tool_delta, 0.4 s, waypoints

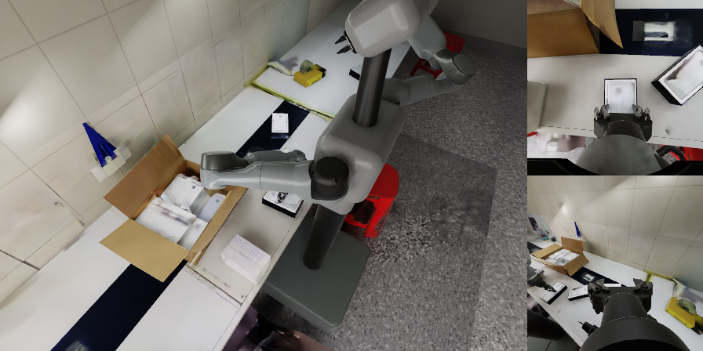R 351 660 1276, -81 58 7, 6 -2 100, 89. L 93 1111 724, -15 99 8, 48 0 88, 72. Camera 1163, 0 79 61, 100 0 0

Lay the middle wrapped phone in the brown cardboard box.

L505501476499500500486
